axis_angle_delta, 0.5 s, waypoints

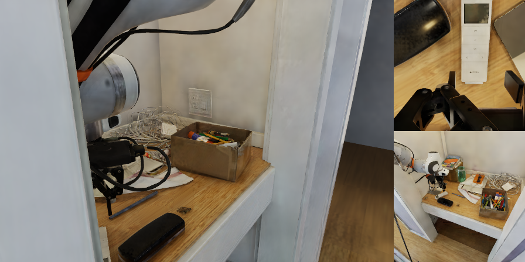R 653 203 76, -1 -1 -100, 46 89 -2, 63. Camera 202 413 413, 60 -72 -33, -77 -64 0

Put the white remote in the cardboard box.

position: 0.2 0.0 -6.4; rotation: 0.78 -0.57 0.27 1.0; gripper: 6.3
